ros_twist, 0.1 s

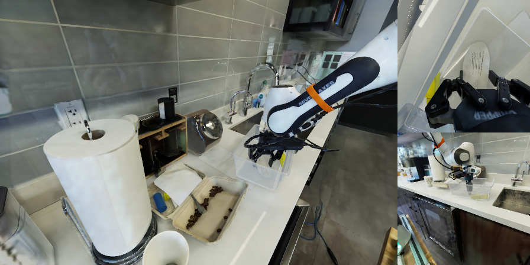R 528 -36 178, 1 -1 -100, 60 80 0, 67. Camera 252 525 635, 70 -53 -47, -59 -80 2

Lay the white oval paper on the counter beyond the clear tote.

twist: {linear: {x: 0.000, y: 0.000, z: 0.000}, angular: {x: 0.00, y: 0.00, z: 0.00}}
gripper: {position: 0.066}
